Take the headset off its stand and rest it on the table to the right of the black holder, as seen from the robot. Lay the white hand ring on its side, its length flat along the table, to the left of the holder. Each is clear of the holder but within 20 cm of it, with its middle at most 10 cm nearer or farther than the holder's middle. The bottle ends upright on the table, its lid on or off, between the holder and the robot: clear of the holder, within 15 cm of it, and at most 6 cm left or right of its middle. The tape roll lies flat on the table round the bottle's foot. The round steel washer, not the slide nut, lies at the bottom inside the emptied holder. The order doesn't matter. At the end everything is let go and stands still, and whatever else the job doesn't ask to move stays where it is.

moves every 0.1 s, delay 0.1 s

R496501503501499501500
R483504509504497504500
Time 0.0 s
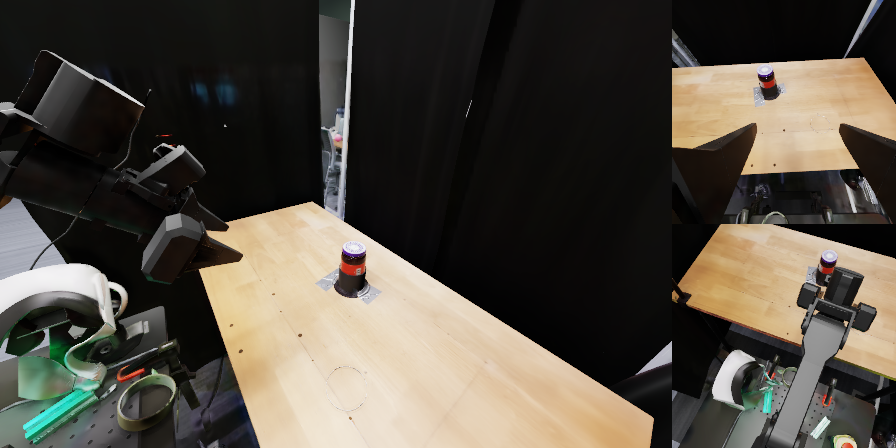C528 R465548325564565542554501416085

R465507518507495509500
R448511523510493514500
R433515524511491518500
R422517521511489522500
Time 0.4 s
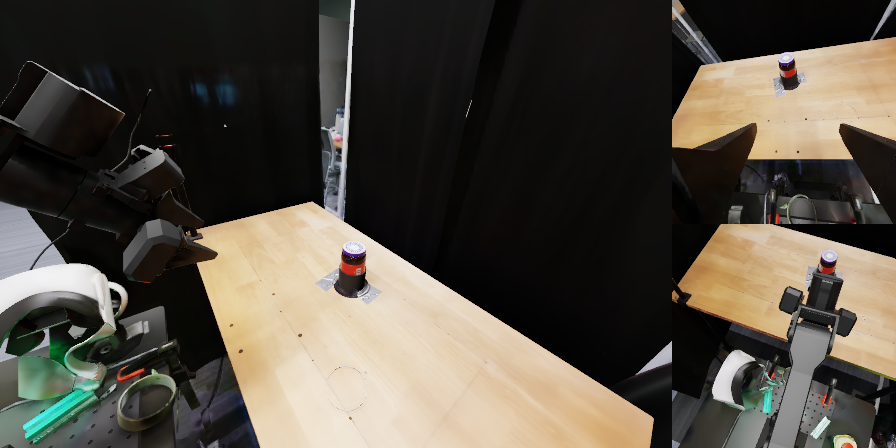C528 R449551331551568552558517421085

R416519513509489526500
R413522504507490528500
R414522494504490528500
R420522486500491527500
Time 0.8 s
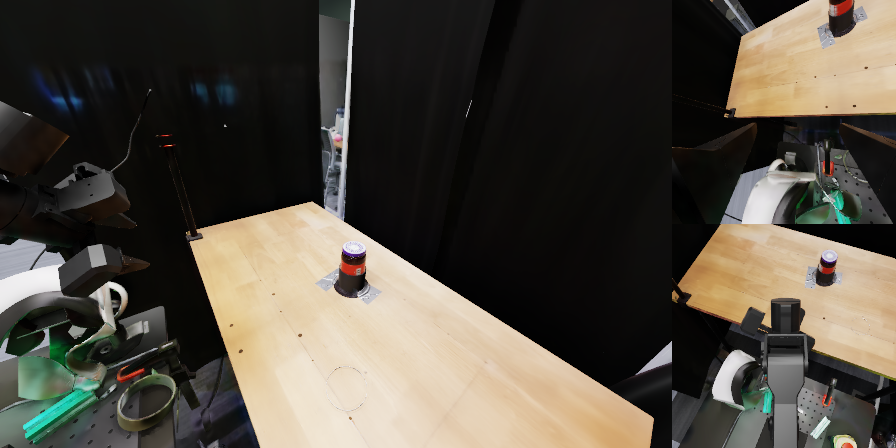C528 R414558335517574565557546432085

R429521479497492526500
R440520476495493523500
R453516477495494519500
R467512481496495513500
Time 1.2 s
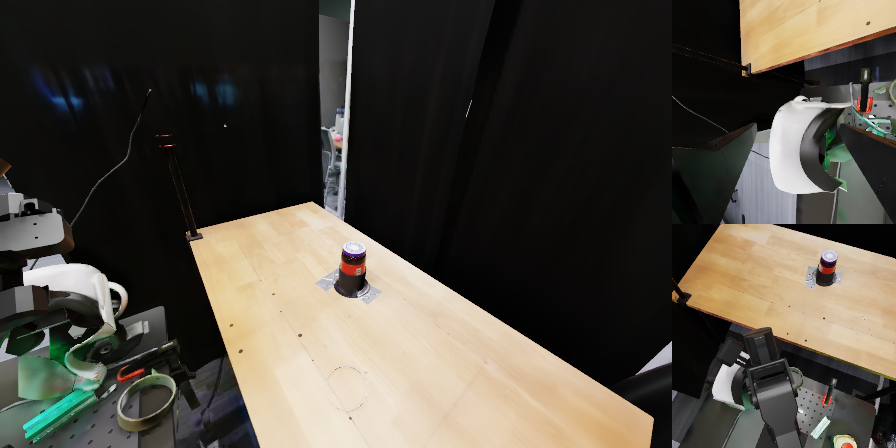C528 R387566326485577561545561435085

R481507487497498508500
R493503495498499503500
hold
hold
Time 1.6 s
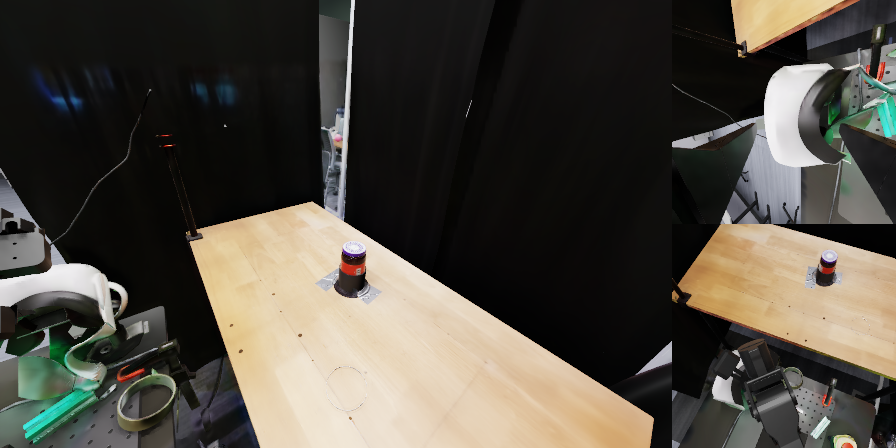C528 R380569322476578558541562433085

hold
hold
R498503503
R496506506
R495508507501500501500
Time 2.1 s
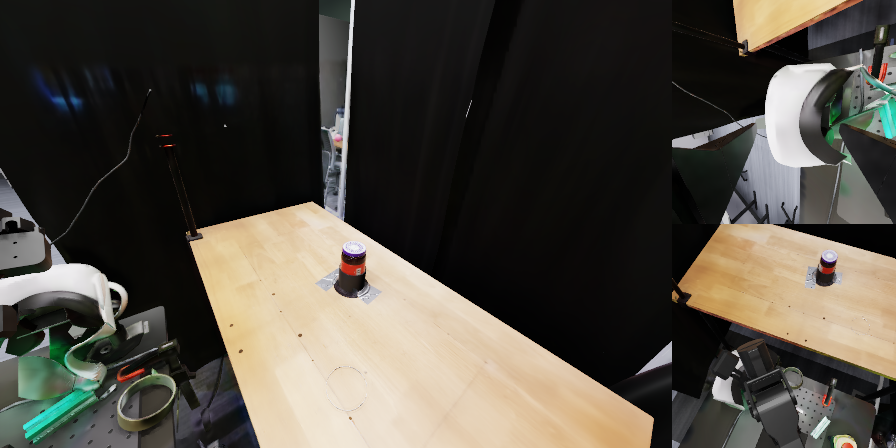C528 R380569322475577558542563434085

R496508508
R496508508500499501500
R496509508
R496509507
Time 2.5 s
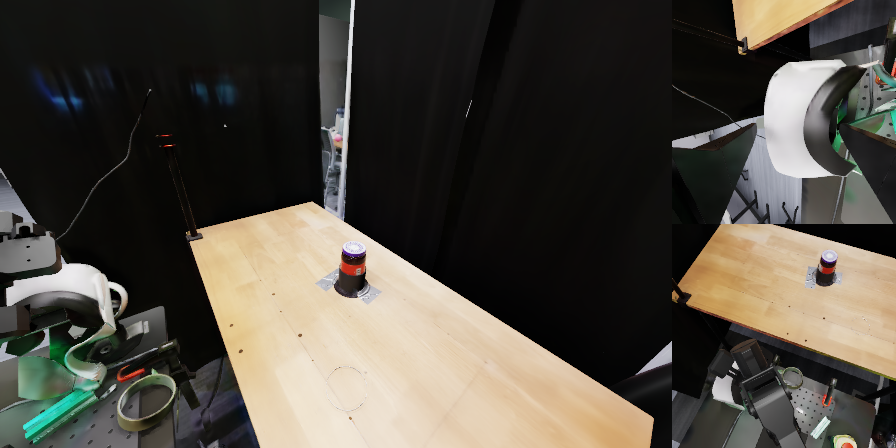C528 R378573325474577558542563435085

R497509507
R498509507
R498509507
R497507506
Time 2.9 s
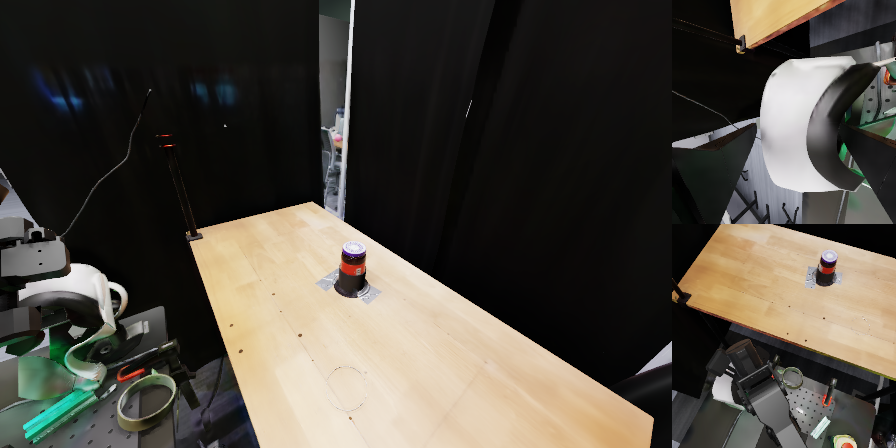C528 R376576328474577558542563435085

R498506505
R499505504
R499504503
R499503502
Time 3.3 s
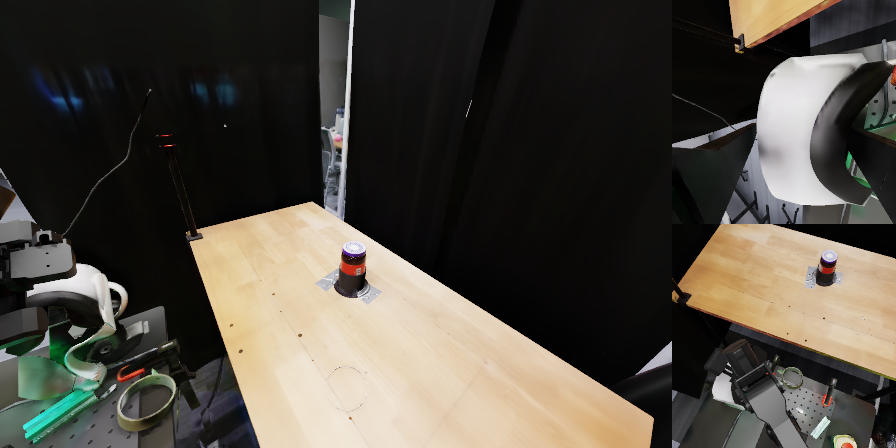C528 R376579330474577558542563434085

R500502501
R501501500500500500473
R500500500500500500473
R500500501501500500487
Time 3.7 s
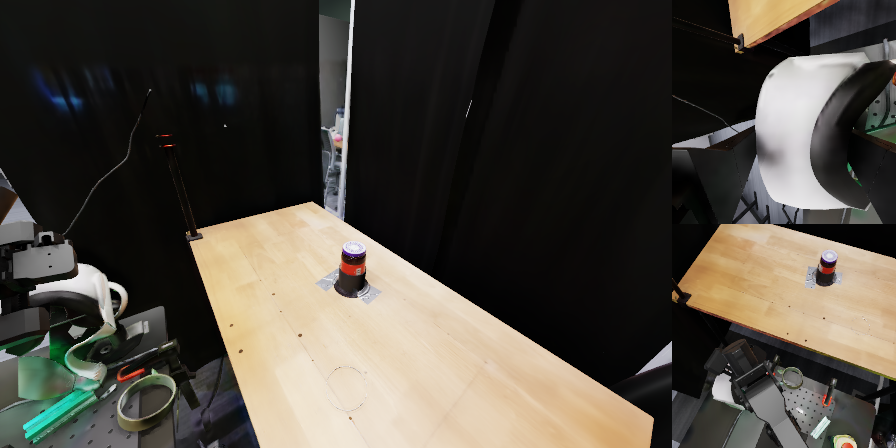C528 R376579331474577558541563434071

R500501500500500500489
R500501500500500500489
R500501500500500500489
R500495500
R500489501
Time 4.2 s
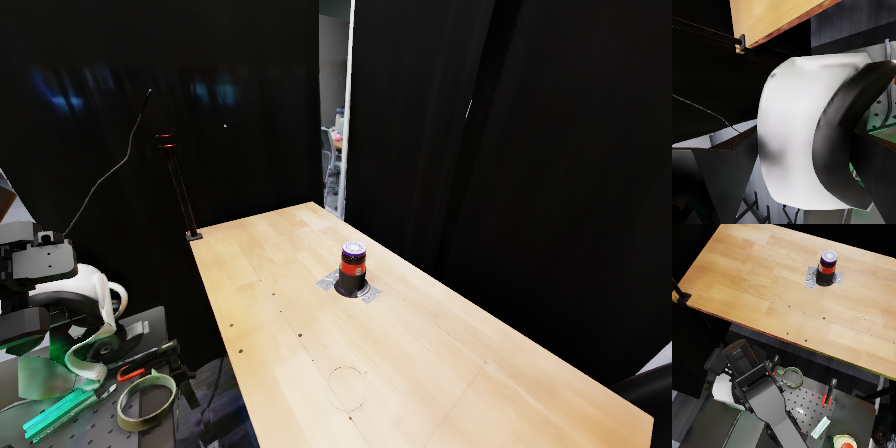C528 R376579331474577558541563435070

R500488501501500500490
R500486501
R500485501
R500483501
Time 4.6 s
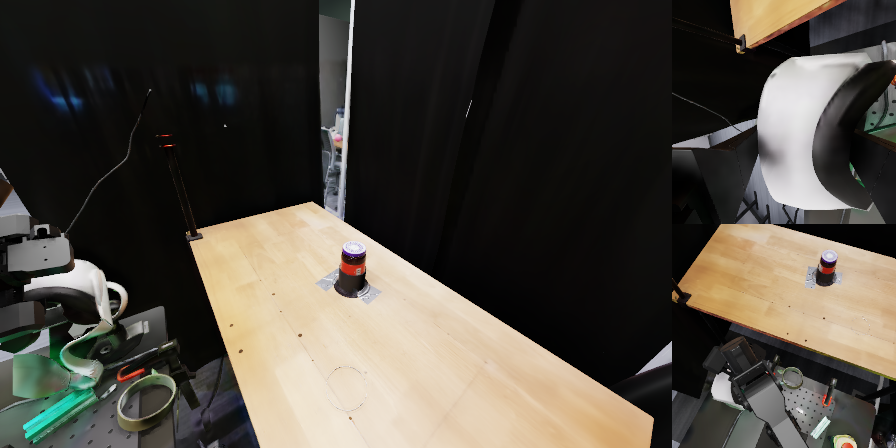C528 R376575330475578558541563434069

R499483501
R499482501
R500482501
R500484501
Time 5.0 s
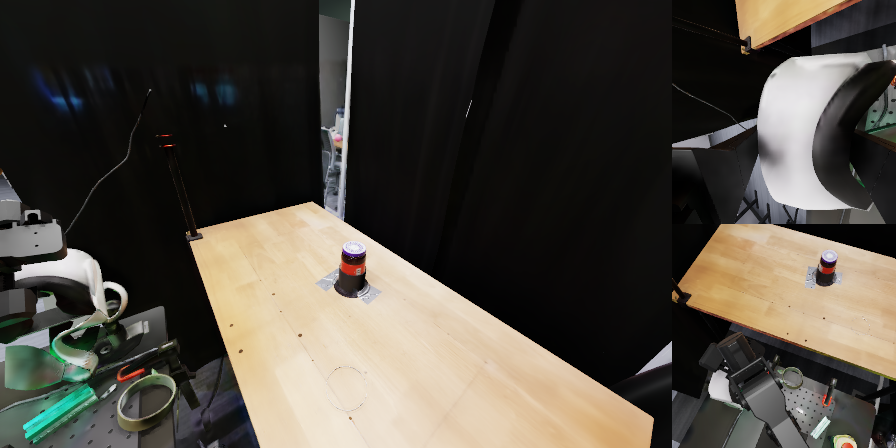C528 R376570331474578558542563434069

R500484500
R499483500
R500484500
R500489501
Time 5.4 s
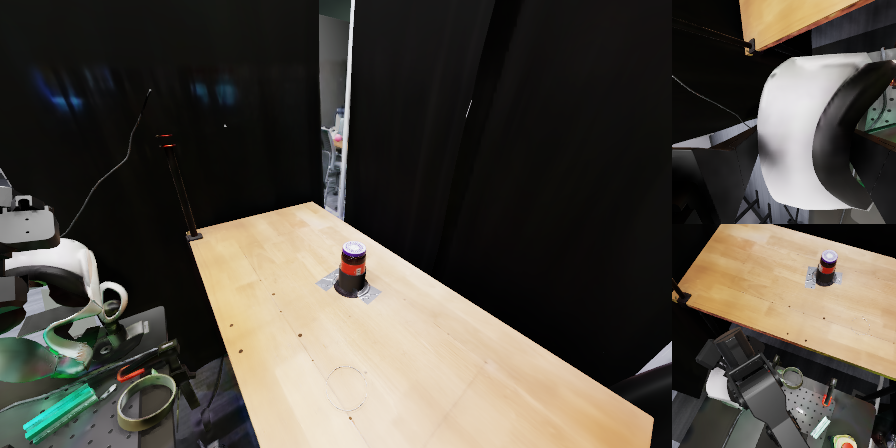C528 R376564331475578558541563434069

R499494501
R499497501
R499496500
R500497500
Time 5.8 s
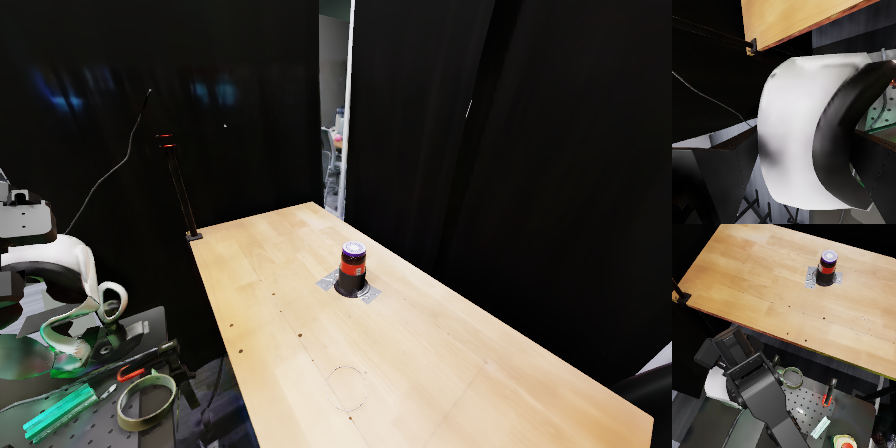C528 R376563331474578557542563434069

R500497501
R500498501
hold
hold
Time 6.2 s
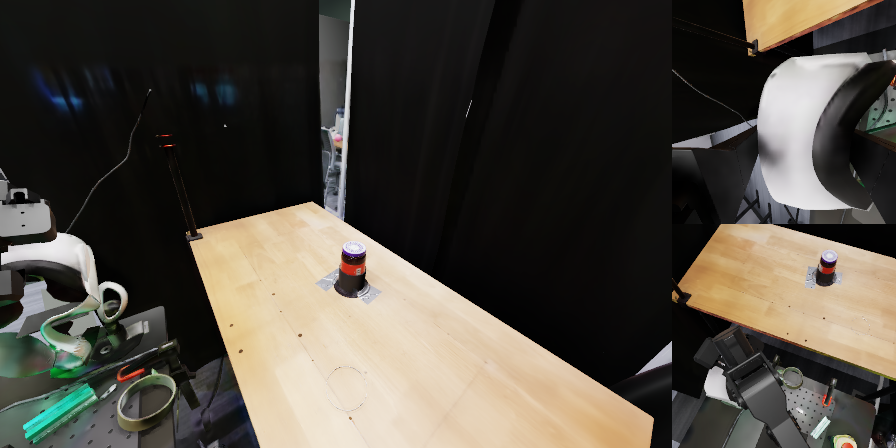C528 R376562331474577558542563435069

hold
R501499501501500499490
R504499504501500497490
R509498510501499495490
R514498516501499492490
R518496521502499490490
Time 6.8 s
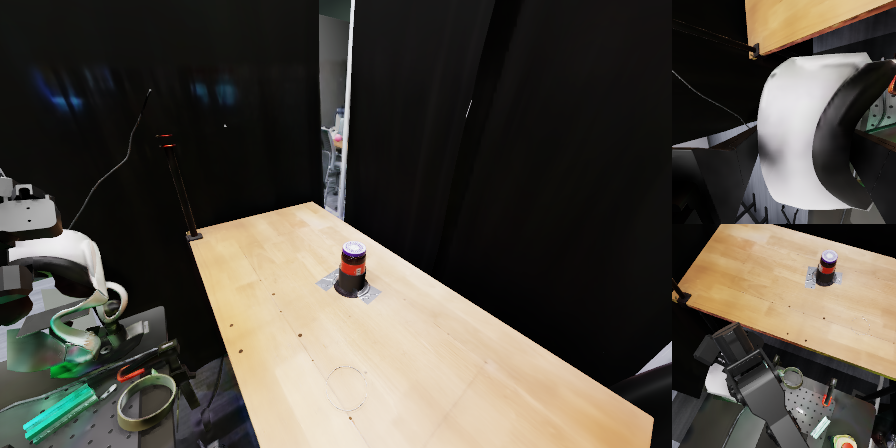C528 R377562332476577559544562435069

R523496525502498487490
R530497529502498485490
R535498531501498483490
R540499533500498482490
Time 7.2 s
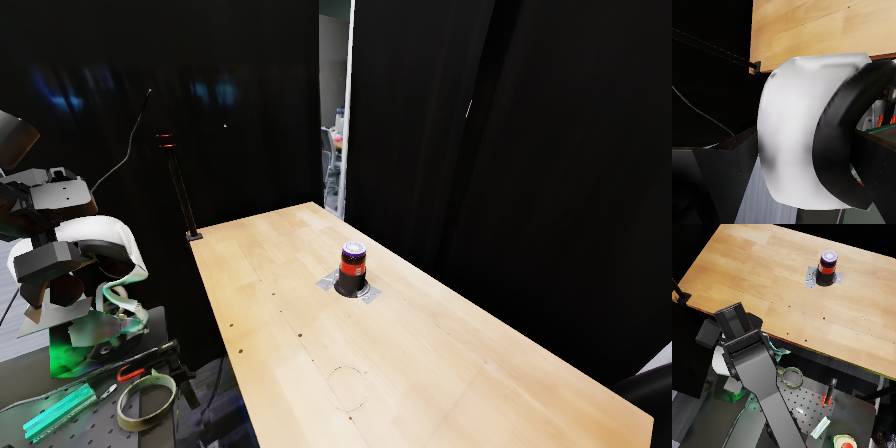C528 R386561342487579560555556438069

R546501534498497481490
R553504534497497480490
R558506533496496479490
R563509530494496478490
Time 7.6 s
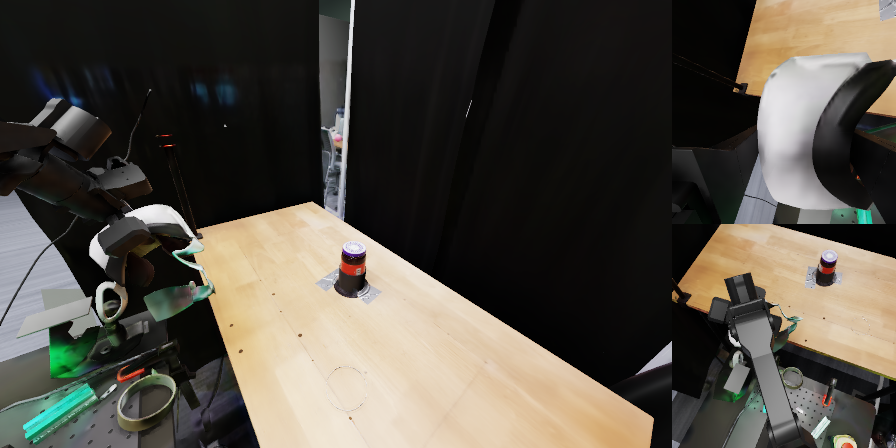C528 R406562358506581558572537441069

R569512527492496478490
R573516522490496478490
R577519517488496479490
R579523511486496480490
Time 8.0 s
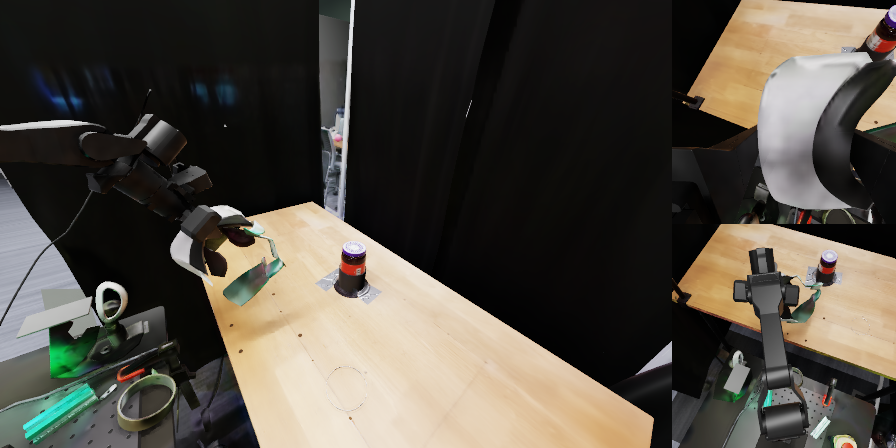C528 R430568368524582552582512444069

R579526505485496481490
R579528498484496483490
R576530493483496485490
R574532487483496486490
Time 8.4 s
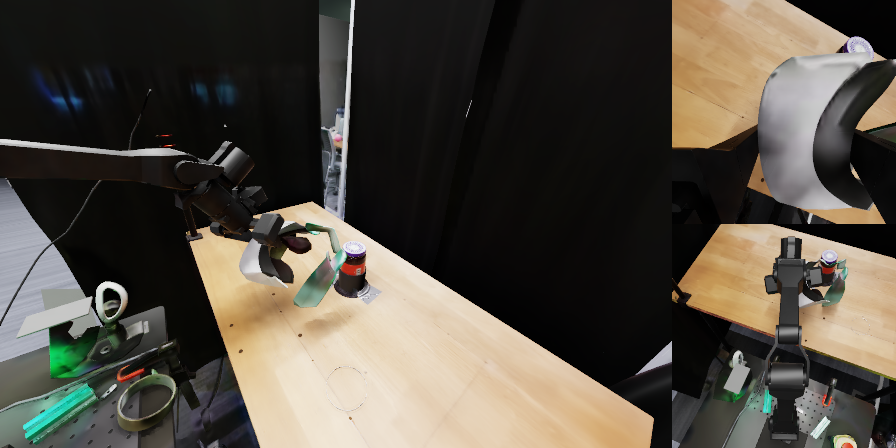C528 R465581370543583536585477452069

R570534481483496488490
R565533477483496490490
R559532475483497491490
R553531473484497493490
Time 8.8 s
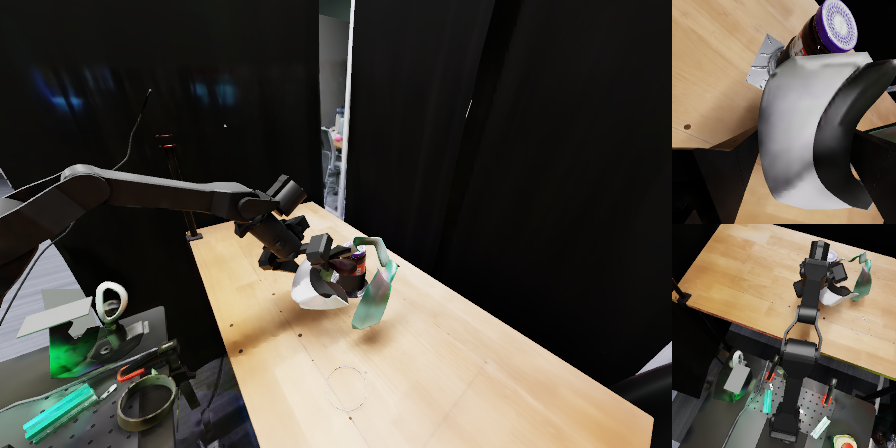C528 R493596362553582520582455466069

R546528473485497494490
R539525474487497495490
R532521477489498496490
R524517481491499498490
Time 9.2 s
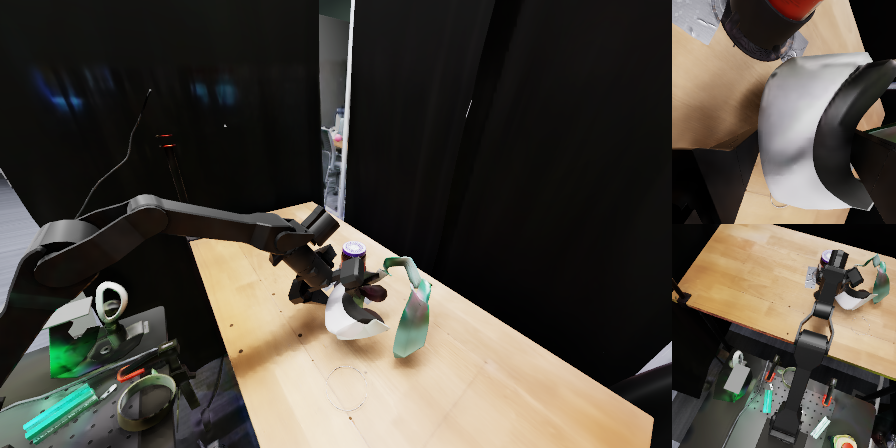C528 R509608352558581508580445478069

R517512486493499498490
R510506491496499499490
R504502496
R501498499
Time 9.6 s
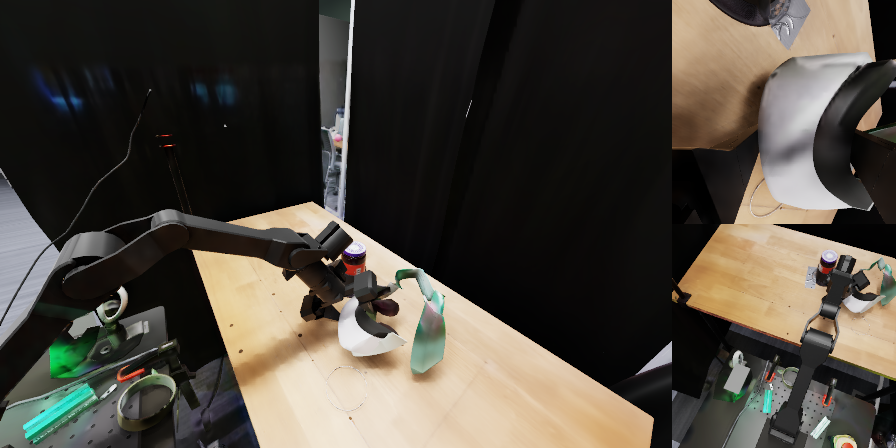C528 R516614346559580502580442485069

hold
R501498501
hold
R501498500
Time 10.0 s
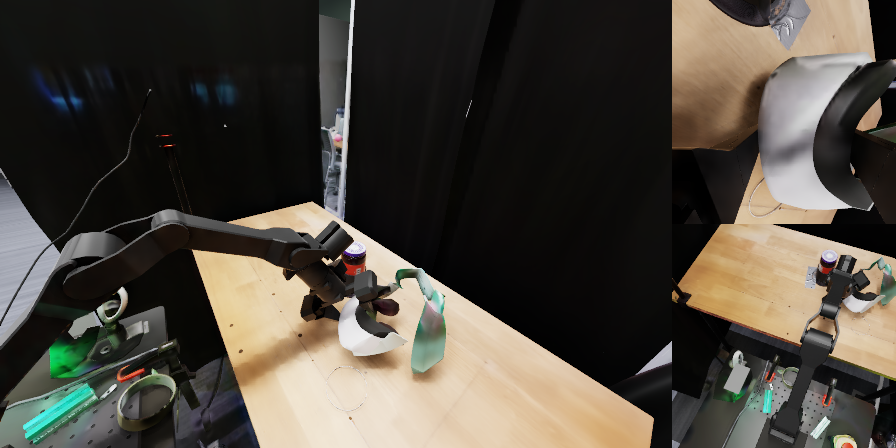C528 R516614346559580503580442486069

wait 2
R500503501
R501506503
R501509505
R501510505
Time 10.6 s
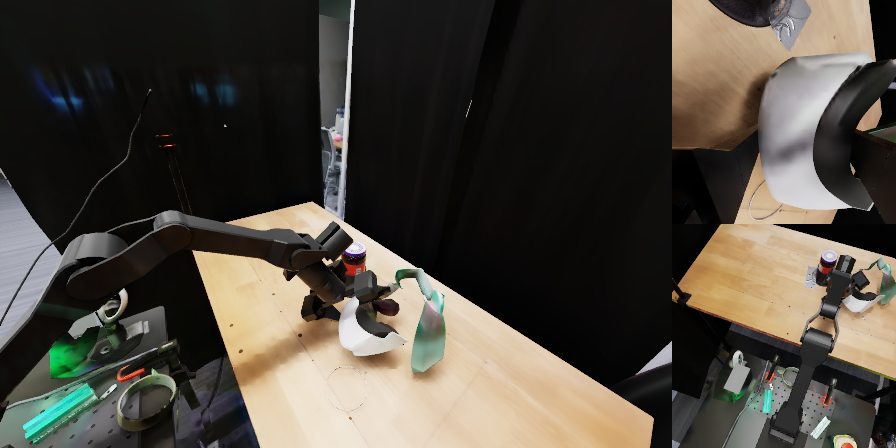C528 R516615347559580502580441486069

R501507504
R501505503
R501503502
R501503503
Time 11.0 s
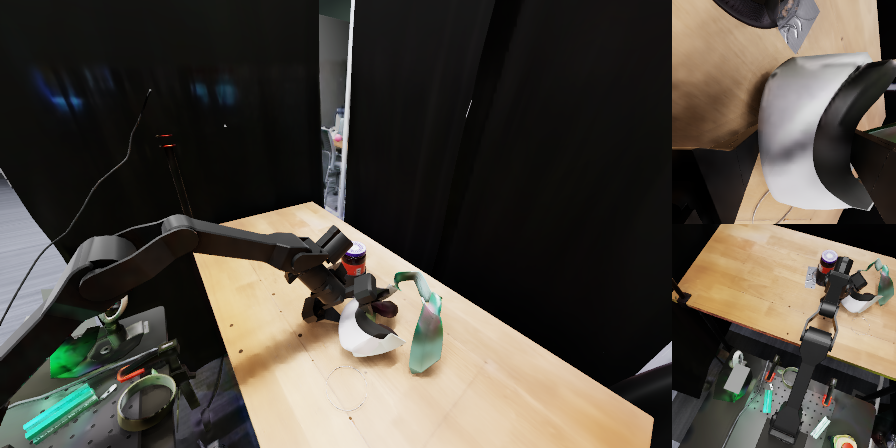C528 R516618348559580502580441486069

R501501501500501499514
R500500501500501499512
R500501500500500500508
R499502500
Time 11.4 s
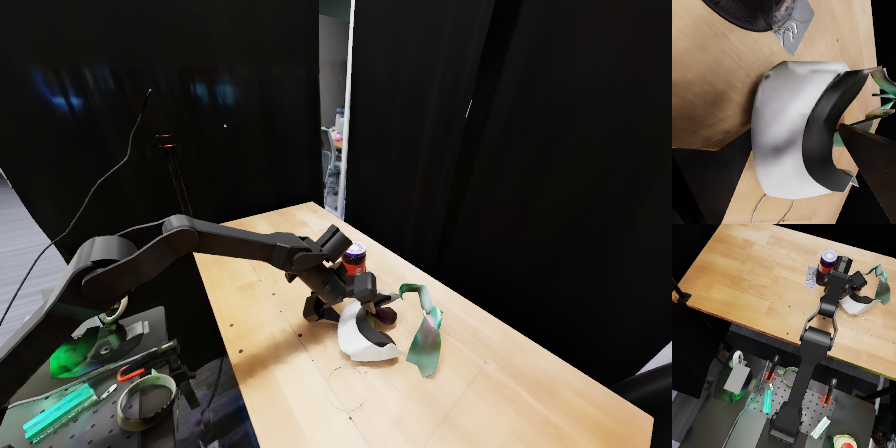C528 R517617349561579502579440485082

R499504500
R499503500
hold
R497502499499500501505
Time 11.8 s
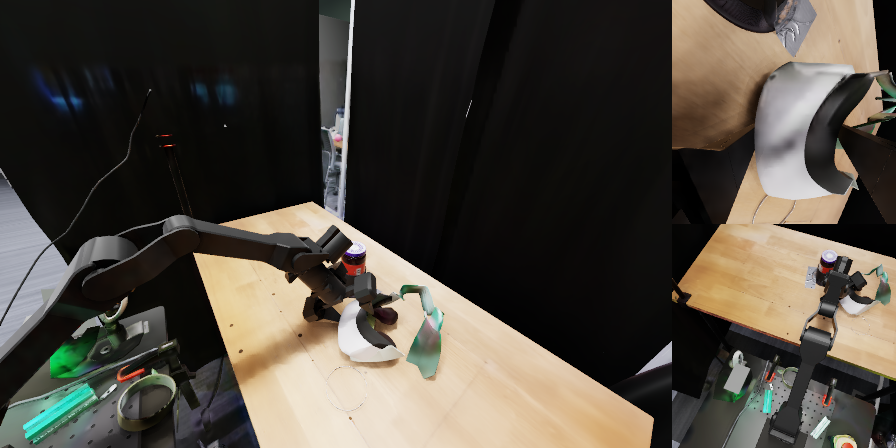C528 R517618349560580503579440485079

R495503499499500501505
R493503501
R494502502
R496501501
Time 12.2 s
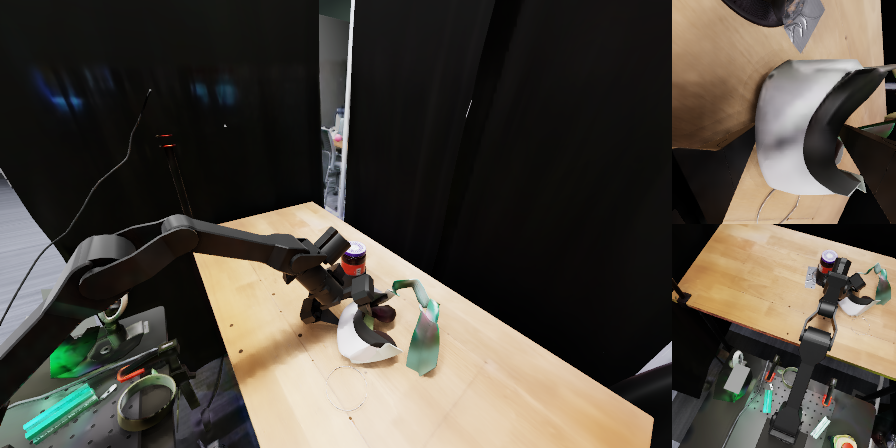C528 R515619348560580501580441486083

R497499501
R496498501
R496497501
R495497502
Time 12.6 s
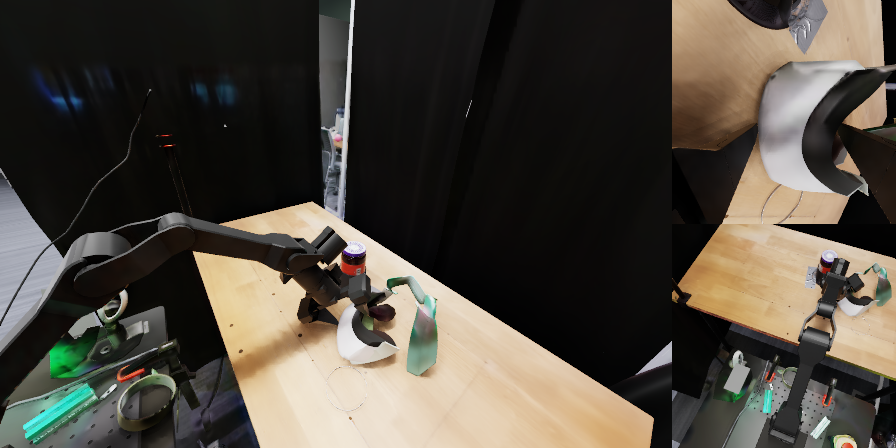C528 R513618349560580502580441486083

R496498501
R494496501
R492493502
R495494502
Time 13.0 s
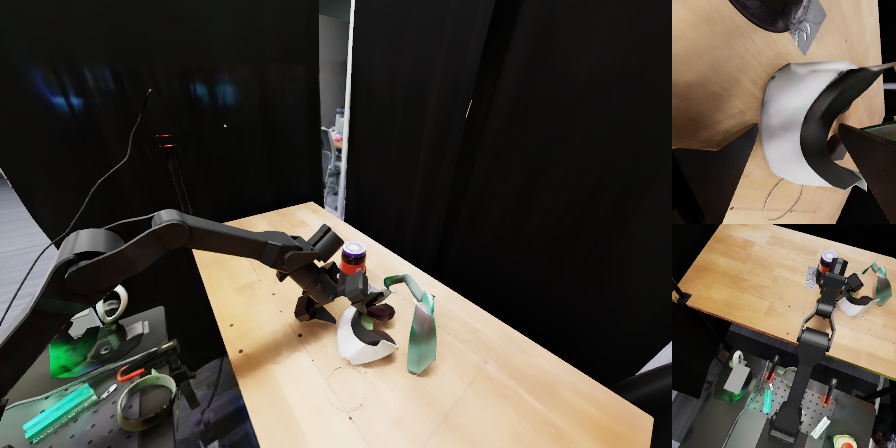C528 R512617349560580502579441486083

R498499501
hold
hold
hold
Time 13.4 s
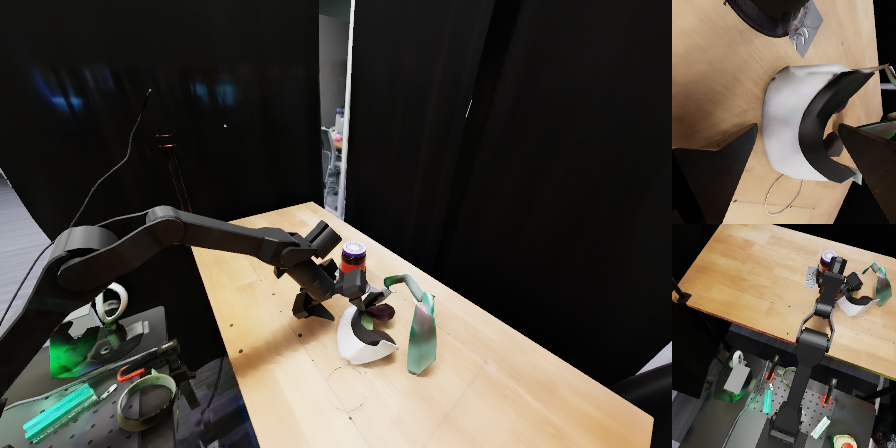C528 R511615349560580502579441486083

hold
R494500505500499502500
R479498516501496505500
R456495531501492509500
R433491542501488513500
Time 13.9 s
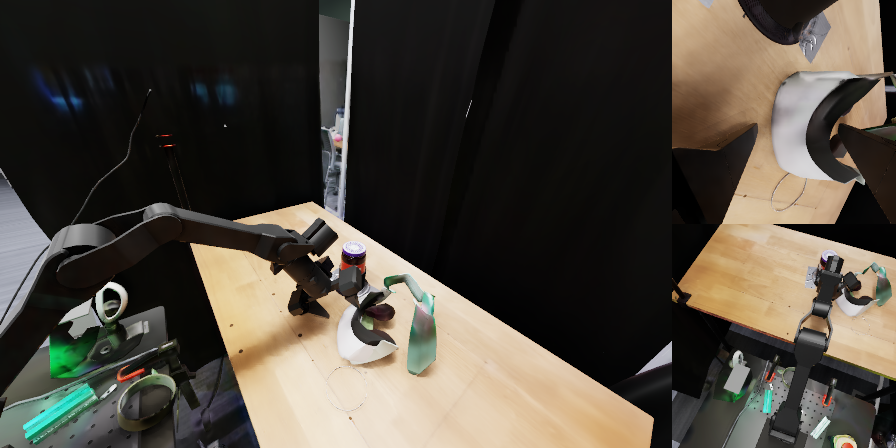C528 R505615353556582503582444489083

R412488545500486517500
R394486541499485520500
R381483531497484521500
R373479516494484522500
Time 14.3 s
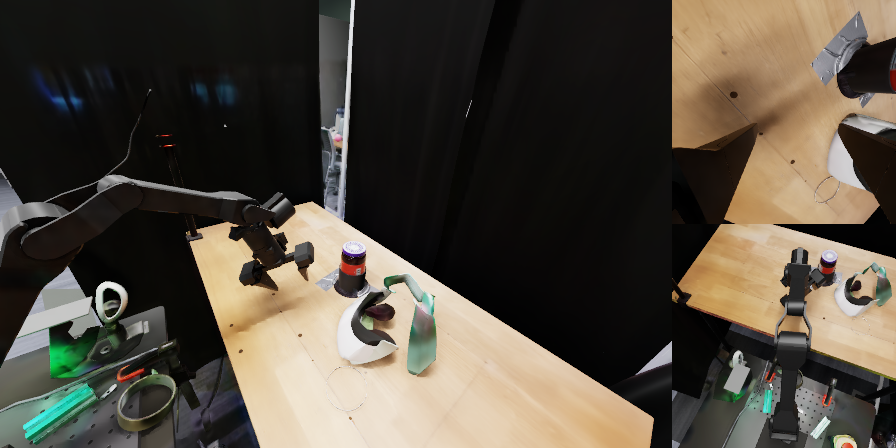C528 R474610367538592511592462503083

R371477500491484522500
R375474485490486521500
R386474471488488519500
R401473462487490516500
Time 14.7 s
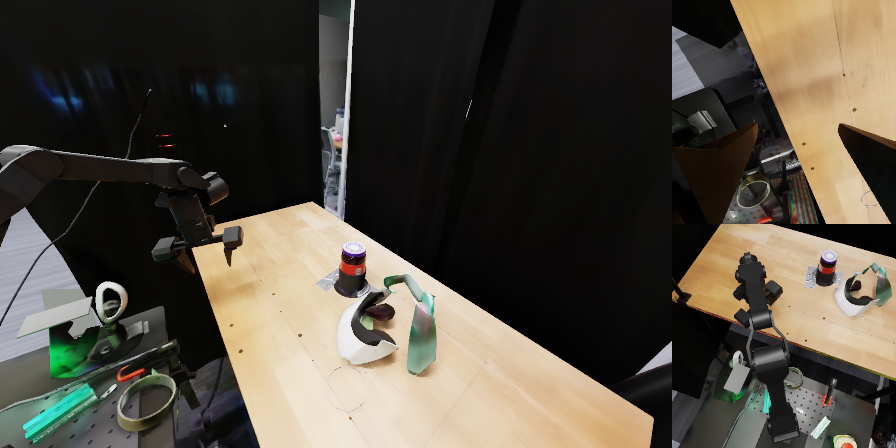C528 R417598367504600503596495528083

R418474458487491513500
R436478460488493510500
R455482467491495507500
R475490479494497504500
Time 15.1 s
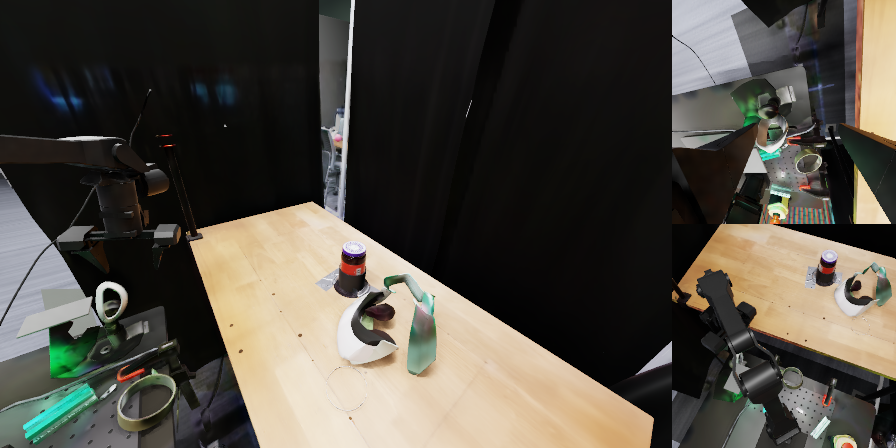C528 R387587350489598485591516538083

R491496491497499502500
R498499498
hold
hold
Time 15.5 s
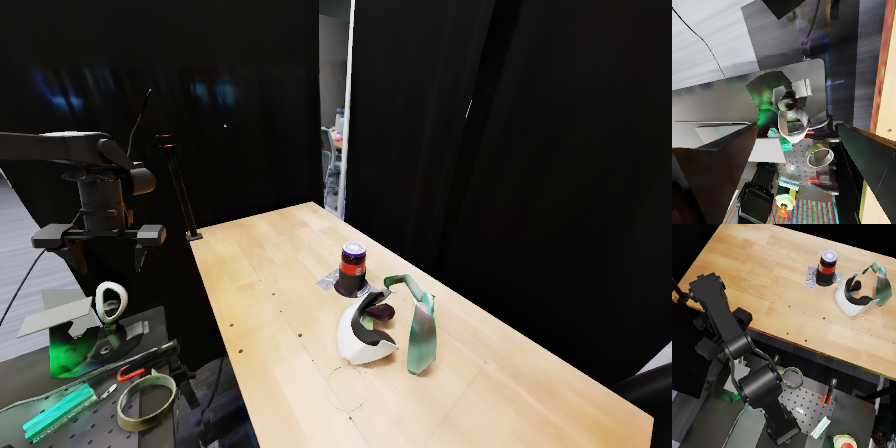C528 R383585347487597481590520538083

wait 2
R499506498499499499500
R499511497499498499500
R499513495498497499500
R499513495498497500500
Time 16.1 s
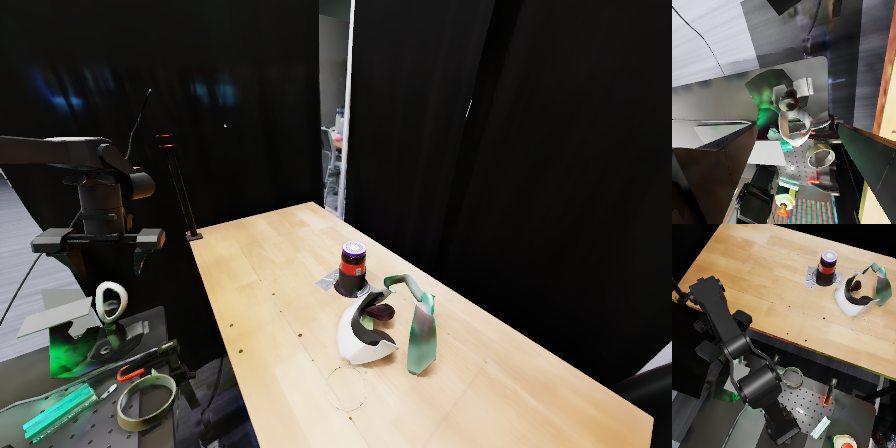C528 R382588346488597480590520539083

R499513495498497500496
R499513495498497500500
R498513496498497499495
R498513495498497499500
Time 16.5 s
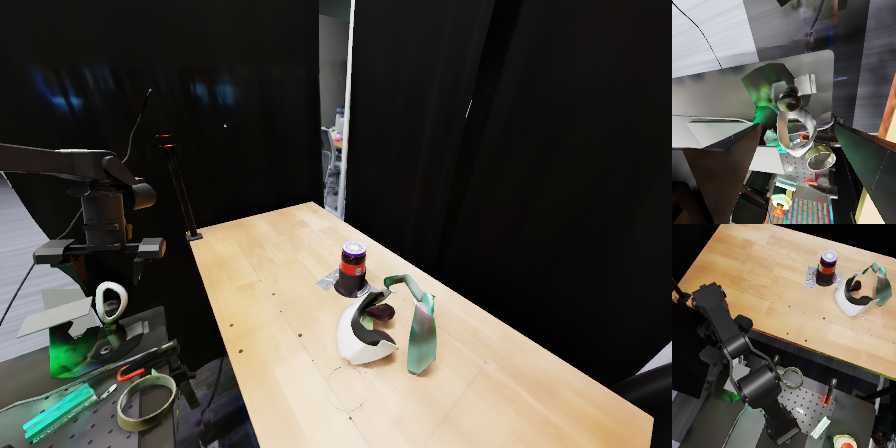C528 R382592344488597477588521542076

R499513495498497499500
R499513495498497500500
R499513496498497500495
R499513496498497499495
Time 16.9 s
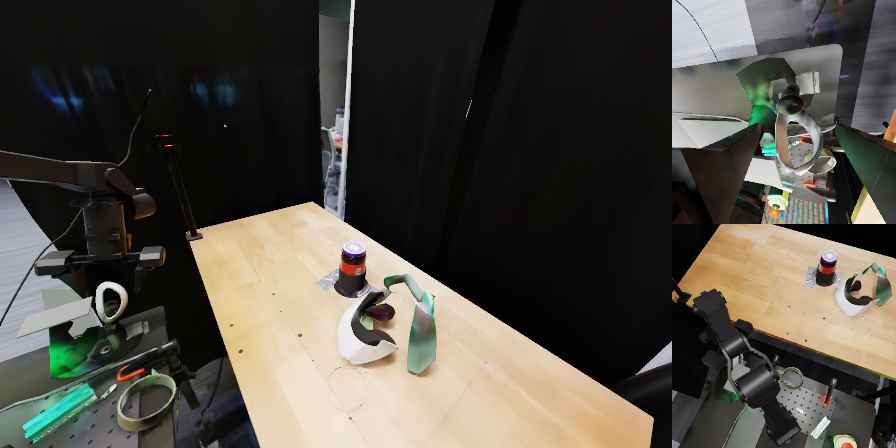C528 R382598342490596474587521545075

R499510497
R500508497
R500506498
R500504499
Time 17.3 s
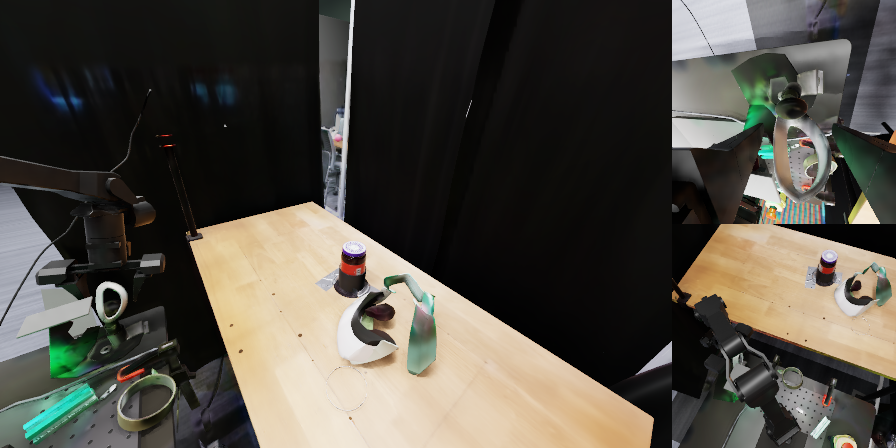C528 R381602340492596472586521547071

R499503499
hold
R500500499500500500494
R500500500500500501494
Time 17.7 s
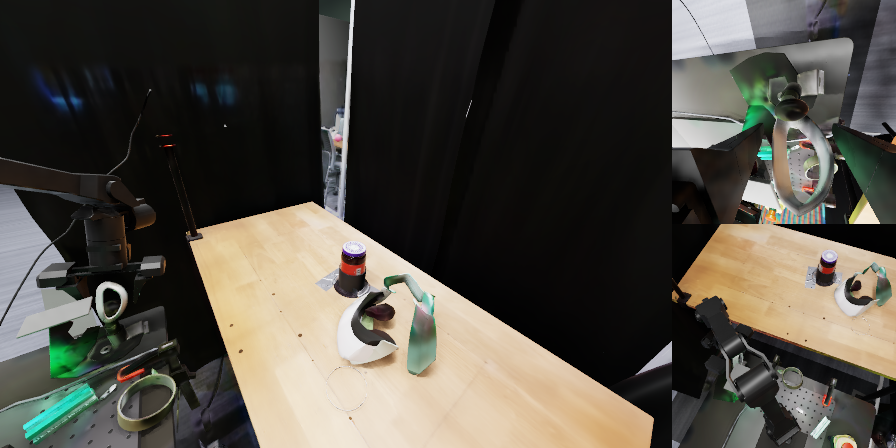C528 R381603340492596472586521547071

R500500500500500500488
R500500500500500500488
R500500500500500500494
R500500500500500500488
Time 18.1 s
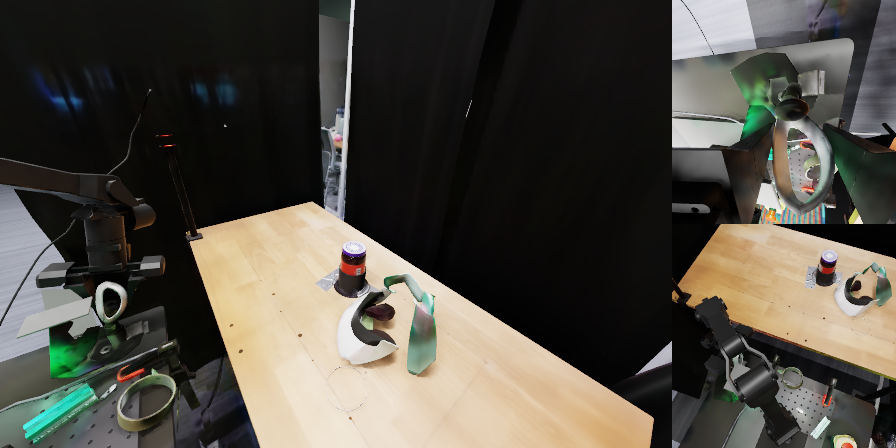C528 R381603340492596472586521547050

R500500500500500500488
R500500500500500500488
R500500500500500500488
R500500500500500500494
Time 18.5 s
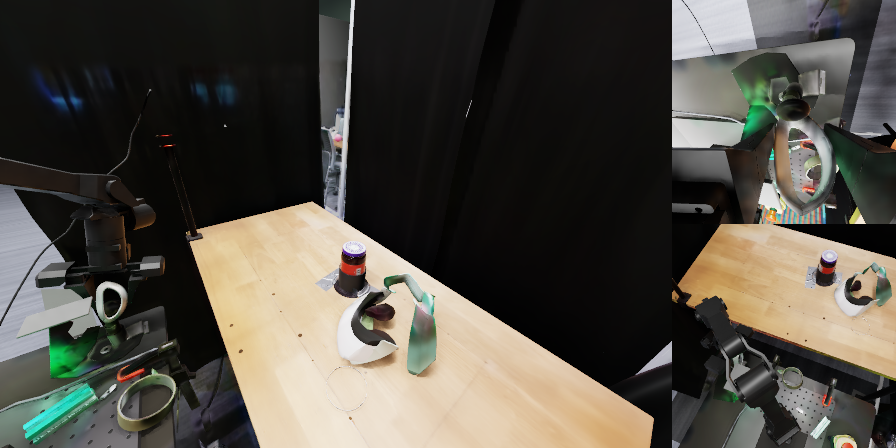C528 R381603340491596472586522547047

R500500500500500500494
R500495500500500500494
R500490499499500500504
R500486500
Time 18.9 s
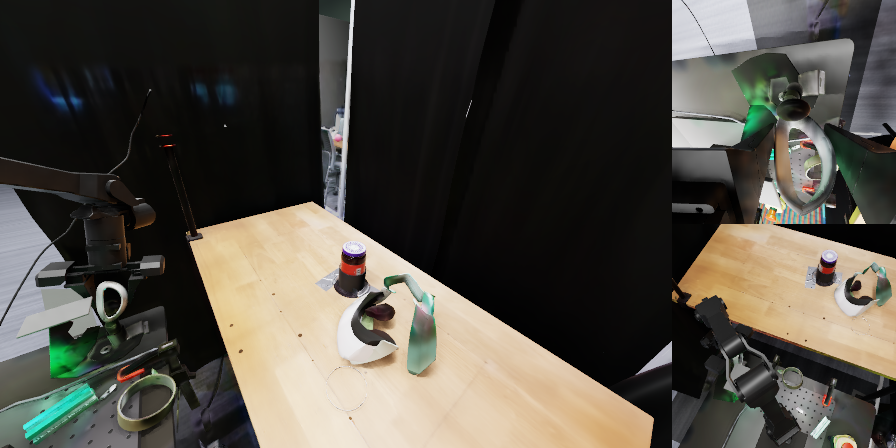C528 R381602340492596472586521547047

R500486500
R500486500
R500486500
R500486500
